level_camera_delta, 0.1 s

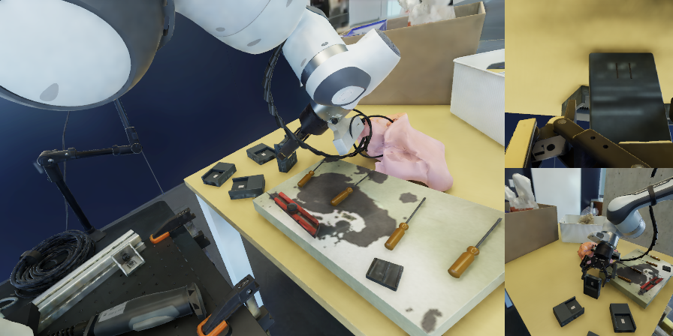R 29 321 623, -57 71 41, -58 0 -81, 87. Camera 377, -11 49 86, 97 22 0

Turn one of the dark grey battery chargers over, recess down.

R500500500500500500496
